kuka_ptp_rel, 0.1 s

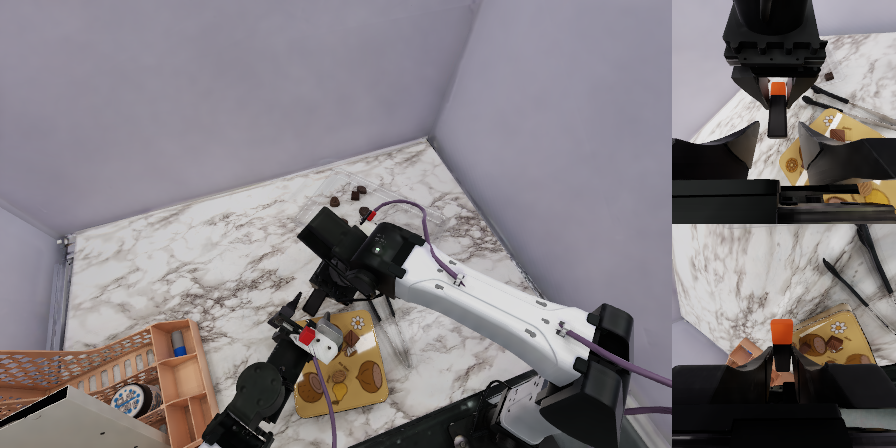R joints 35 101 91 -57 10 83, 339 -62 172, 41 9 -91, -69 -61 -38, 28. L joints -51 91 37 47 -5 22, 307 -24 165, 69 -71 -13, -69 -61 -38, 64. Camera 125 -10 756, 50 -17 -85, -34 -94 -1

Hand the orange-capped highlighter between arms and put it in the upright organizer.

R: PTP_REL {A1 -0.04, A2 -0.02, A3 -0.12, A4 -0.02, A5 -0.07, A6 -0.20}
R: GRIP(0.0)
L: PTP_REL {A1 -0.18, A2 0.03, A3 -0.14, A4 0.06, A5 -0.26, A6 0.03}
L: GRIP(23.5)
